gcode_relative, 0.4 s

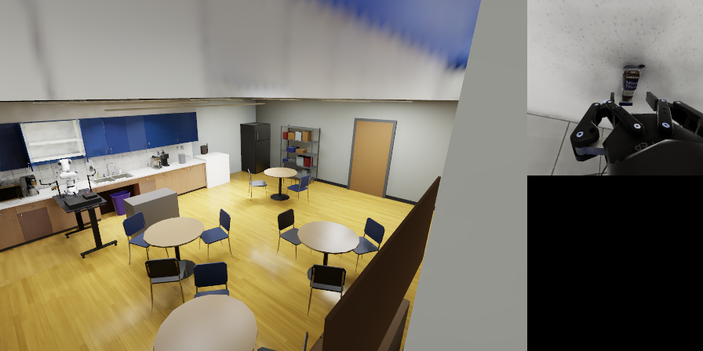R 562 -104 52, 38 33 -87, -66 75 0, 67. Camera -5856 957 1906, 64 -71 -30, -74 -67 0

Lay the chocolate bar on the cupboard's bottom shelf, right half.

G91 G1 X0.4 Y-0.6 Z-0.8 A0.0 B0.0 C0.0 S68.3
